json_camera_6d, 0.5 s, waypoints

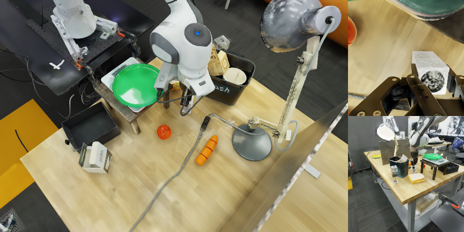R 50 -59 864, -3 42 91, 29 -86 41, 39. Camera 805, 0 -46 -89
{"arm": {"position": [0.050, -0.059, 0.864], "rotation": [-0.957, -0.276, 0.092, 0.289, -0.864, 0.414], "gripper": 0.039}}

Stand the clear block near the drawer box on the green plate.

{"arm": {"position": [0.051, -0.055, 0.863], "rotation": [-0.953, -0.283, 0.107, 0.301, -0.852, 0.429], "gripper": 0.000}}
